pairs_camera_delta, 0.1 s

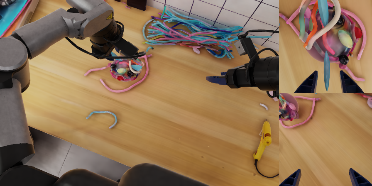R 240 -49 1002, -56 -3 83, 81 -23 54, 62. L -86 -131 1085, 14 33 93, -53 82 -21, 29. Camera 1164, 0 -24 -97

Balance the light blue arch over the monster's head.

R: position x=+0 y=+0 z=+0 rotation rx=+0.1 ry=+0.0 rz=+0.0 grip=+1 | L: position x=+1 y=-4 z=-13 rotation rx=+0.1 ry=+0.2 rz=-0.2 grip=+1
